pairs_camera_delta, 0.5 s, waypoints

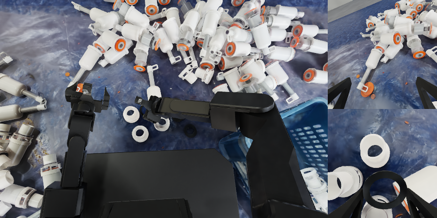R -77 6 857, -52 7 85, 30 -92 26, 63. L -278 -83 702, -6 -79 61, 94 16 30, 99. Camera 955, 5 -26 -96

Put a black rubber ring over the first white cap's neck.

R: position x=-40 y=+8 z=+10 rotation rx=+0.2 ry=+0.1 rz=-0.9 grip=-3
